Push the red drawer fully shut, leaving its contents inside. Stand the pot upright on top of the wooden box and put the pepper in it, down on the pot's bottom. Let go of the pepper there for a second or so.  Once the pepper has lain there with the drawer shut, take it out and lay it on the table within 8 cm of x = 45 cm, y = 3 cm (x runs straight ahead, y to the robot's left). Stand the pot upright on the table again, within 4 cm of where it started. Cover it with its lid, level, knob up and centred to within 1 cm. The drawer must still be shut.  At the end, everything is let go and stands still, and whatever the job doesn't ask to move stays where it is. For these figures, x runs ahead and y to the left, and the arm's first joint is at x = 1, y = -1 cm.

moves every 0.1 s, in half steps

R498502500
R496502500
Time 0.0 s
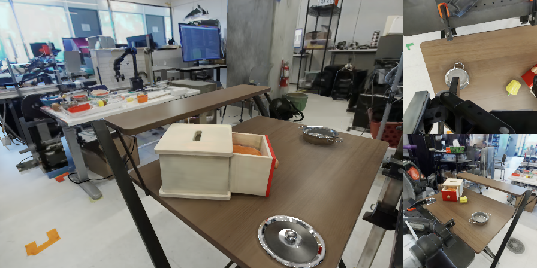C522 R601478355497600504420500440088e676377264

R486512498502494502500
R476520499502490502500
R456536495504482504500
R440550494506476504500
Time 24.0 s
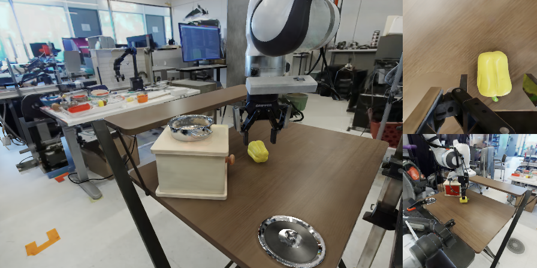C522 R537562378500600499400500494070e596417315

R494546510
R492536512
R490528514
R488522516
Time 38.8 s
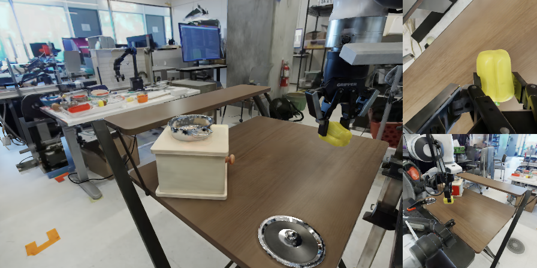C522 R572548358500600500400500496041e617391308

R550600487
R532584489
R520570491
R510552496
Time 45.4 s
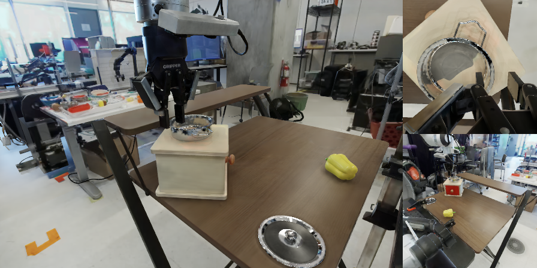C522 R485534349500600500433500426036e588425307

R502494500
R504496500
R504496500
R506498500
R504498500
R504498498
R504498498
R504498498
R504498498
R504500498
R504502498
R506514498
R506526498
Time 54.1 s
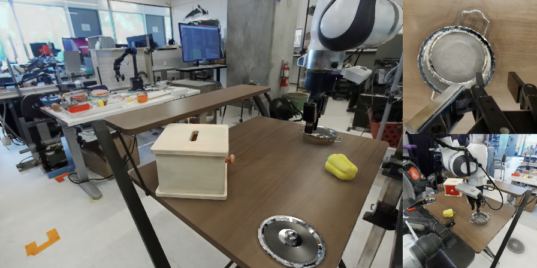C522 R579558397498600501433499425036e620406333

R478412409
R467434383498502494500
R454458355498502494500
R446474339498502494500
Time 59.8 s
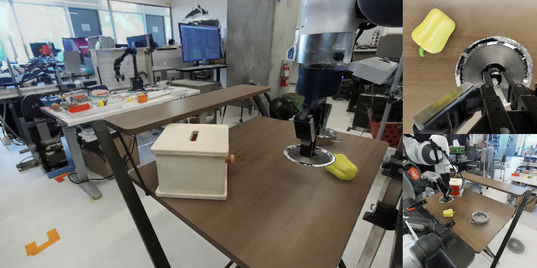C522 R556552352501600500431501427017e612396311

R596486639
R592490640
R586492642
R576496638
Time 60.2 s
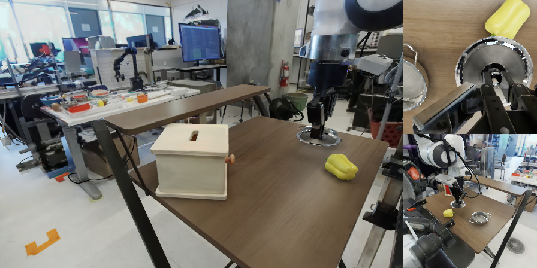C522 R572552374501600500431501427017e618397321

R572500632
R561504616
R551504603498494500490
R536502583496494500490
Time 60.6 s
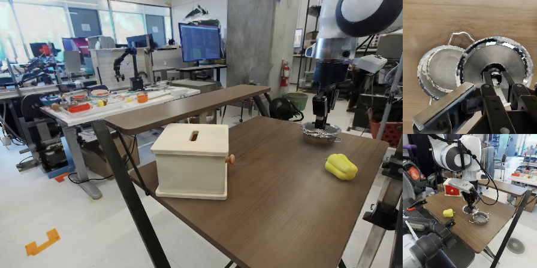C522 R583554392500600501431501427017e623400329

R528500567496494500490
R515496550
R509494536
R501492522
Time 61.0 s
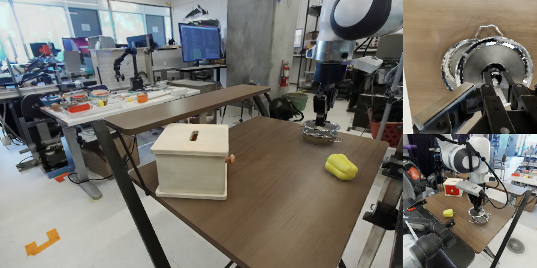C522 R587555399501600501432501427017e625402333

R496490512
R494490508
R494490504
R496490504
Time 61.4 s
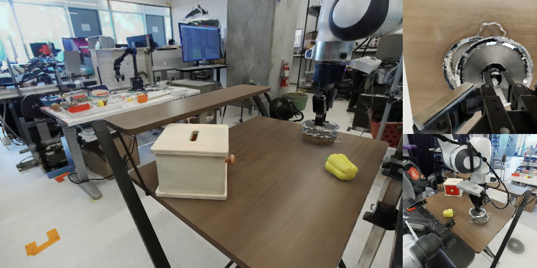C522 R587555400501600501432501427017e625403333

R496488504
R496488504
R496488504
R498490502
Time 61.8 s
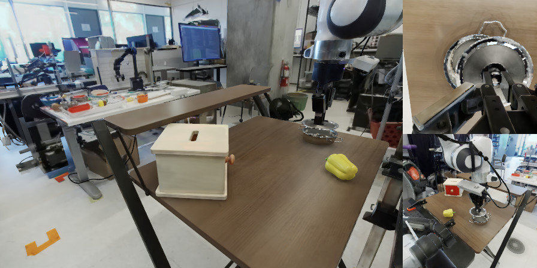C522 R587554401501600500433501425017e625403334

R498494498
R500496496
R500496496
R500496496
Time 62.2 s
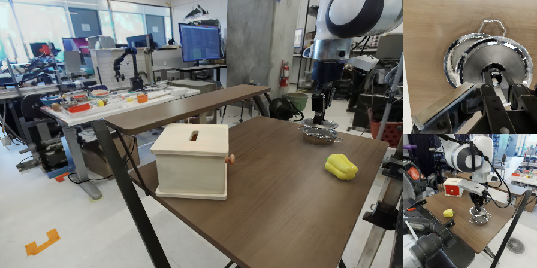C522 R587554401500600499433500425017e625403334

R500496496
R502496498
R502496498
R502496498
R502496498
R502498498
R502498496
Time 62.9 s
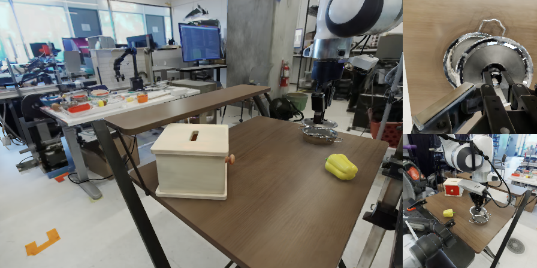C522 R586554401500600499433500425017e625403334

R504500496
R504500496
R504502500
R504502502
R510510512
R517518522
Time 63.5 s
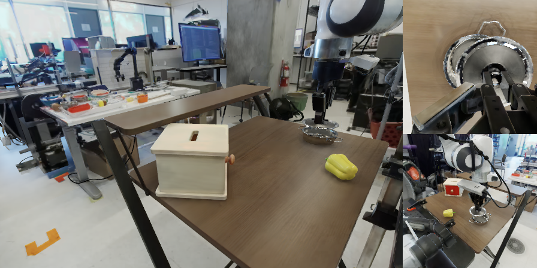C522 R587554401500600499433500426017e625403334

R521530525
R519542529
R511550524
R501552522
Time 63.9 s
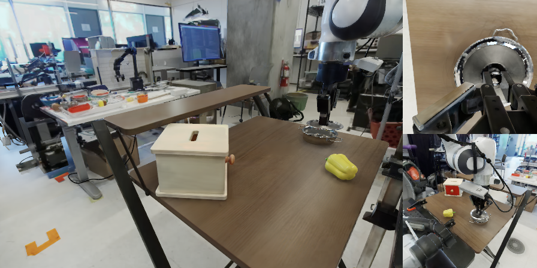C522 R592556402501600498433499426017e626404335

R491548522
R485542522
R485536522
R485530522
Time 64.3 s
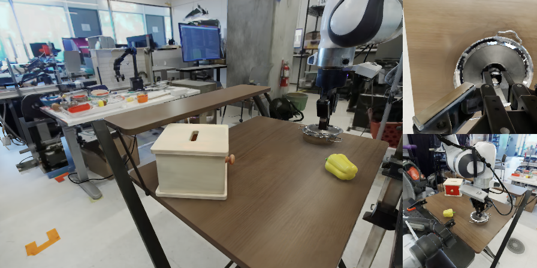C522 R592559402501600498433499426017e626406337

R487526522
R487522522
R489522522
R490520518
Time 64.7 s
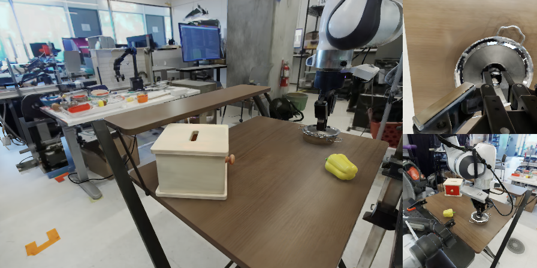C522 R591561403501600499433500426017e625407338

R494516512
R496510508
R498504502500500500514
R502498498500500500510
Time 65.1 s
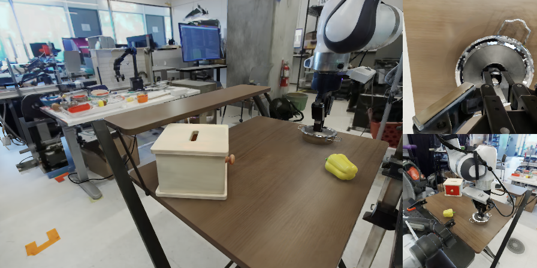C522 R590562405500600500433500426021e625409339

R502498496500500500510
R504496496
R504494494500500500522
R502490494500500500522
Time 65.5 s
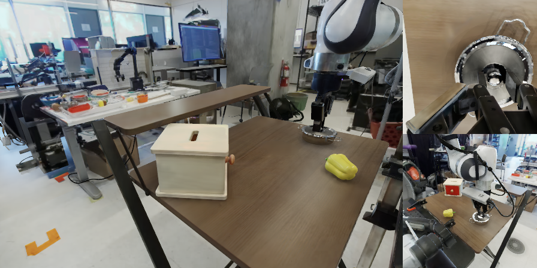C522 R590562405500600500433500426036e625409339

R502472494500500500518
R502454494500500500509
R504422494
R504394492
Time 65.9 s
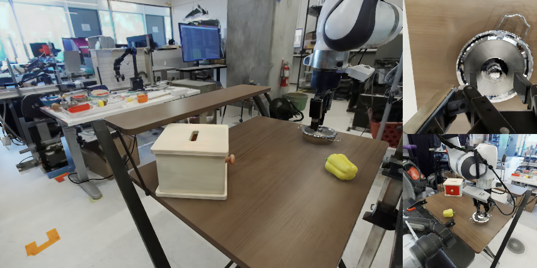C522 R589559407499600501433500426050e625407338

R510382486
R513380478
R519400471496500496500
R525420467496500494500
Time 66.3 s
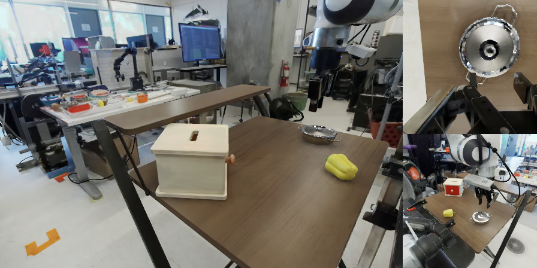C522 R587546409498600501433499426050e628401334

R527444467496500494500
R527462469496500494500
R525472471496500494500
R525478473498500494500
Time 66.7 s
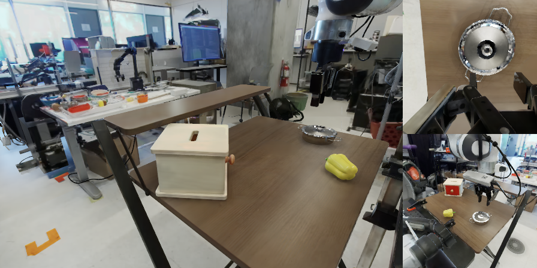C522 R587543408498600501433499426050e630398332

R523478475498500494500
R523476475498500494500
R521476477498500494500
R519476479
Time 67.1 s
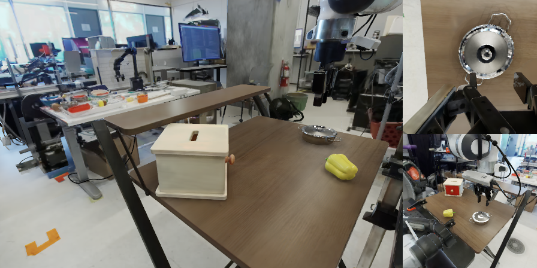C522 R589542406499600500433499426050e630397331

R514480484
R506488490
R502496494
hold
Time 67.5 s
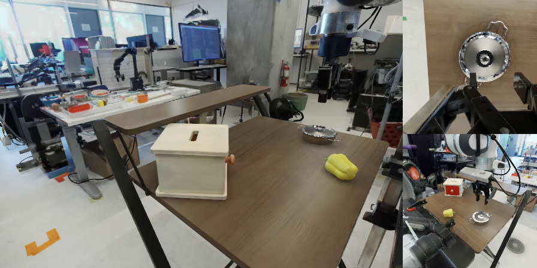C522 R590539404500600500433500425050e631395328

R498506502
R498506506
R498506506
R498506506
R496506506
R496506506
R496506506
R496506506
R496506506
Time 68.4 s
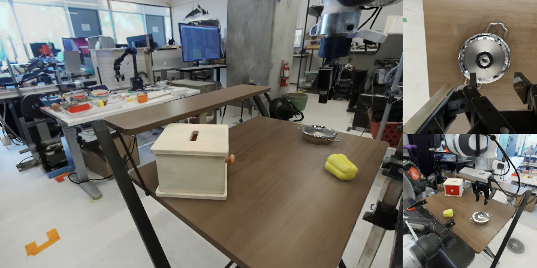C522 R590539404500600499433500426050e631395328

R496504506
R496502506
R496500504
R498500502
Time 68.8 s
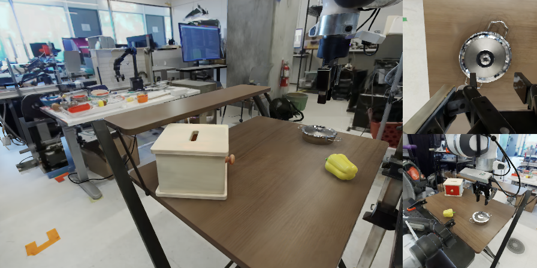C522 R590540405500600499433500426050e631395329

hold
hold
hold
hold
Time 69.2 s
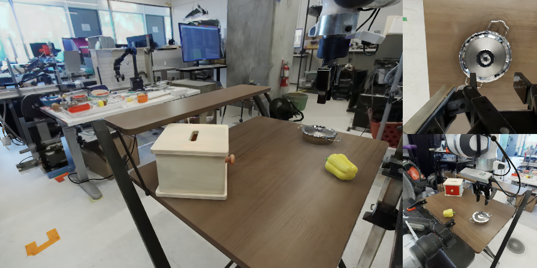C522 R590540405500600500433500426050e631395329

hold
hold
hold
hold
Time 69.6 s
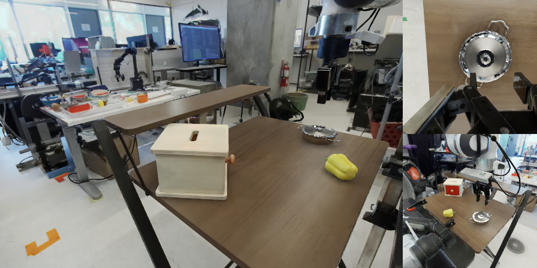C522 R590540405500600500433500426050e631395329

done
